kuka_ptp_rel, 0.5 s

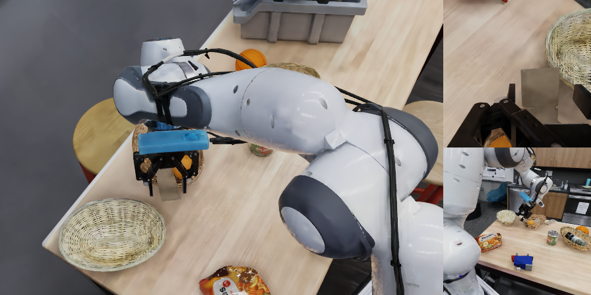R joints -8 22 5 -103 22 99 21, 530 67 84, -40 41 -82, 57 81 13, 71. Camera 148 269 997, 36 -35 -87, -70 -72 0

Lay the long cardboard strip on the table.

PTP_REL {A1 0.06, A2 0.19, A3 -0.07, A4 0.11, A5 0.03, A6 -0.05, A7 -0.16}
GRIP(30.4)
